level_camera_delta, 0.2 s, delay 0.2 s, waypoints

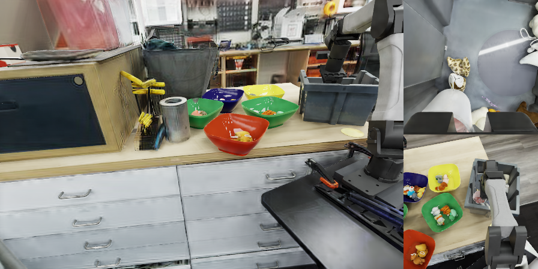R 515 275 805, 6 95 30, 98 0 -19, 7. Camera 386, -3 48 88, 100 6 0

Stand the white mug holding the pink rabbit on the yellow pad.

R502475502508500499493
